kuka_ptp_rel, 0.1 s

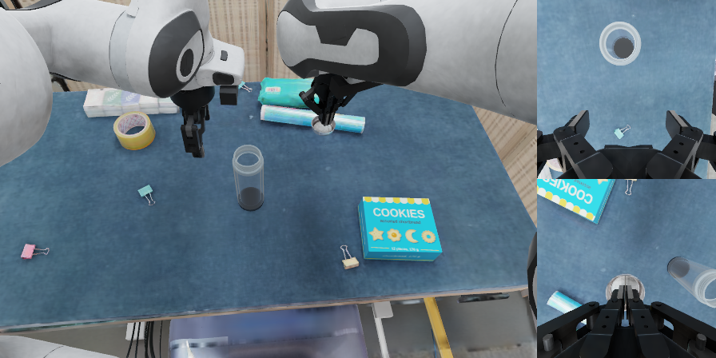R joints 3 -3 14 -124 1 121 126, 500 -95 271, -1 0 -100, -43 90 0, 2. L joints -8 -17 -5 -138 0 123 31, 438 148 272, 2 2 -100, -100 -2 -2, 85. Camera -1 4 800, 55 2 -84, 4 -100 0

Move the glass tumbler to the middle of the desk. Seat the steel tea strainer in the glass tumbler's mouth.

R: PTP_REL {A1 0.46, A2 0.07, A3 0.48, A4 0.09, A5 0.00, A6 -0.01, A7 0.90}
R: GRIP(0.1)
L: PTP_REL {A1 0.50, A2 -0.77, A3 0.62, A4 -0.70, A5 0.18, A6 0.07, A7 0.97}
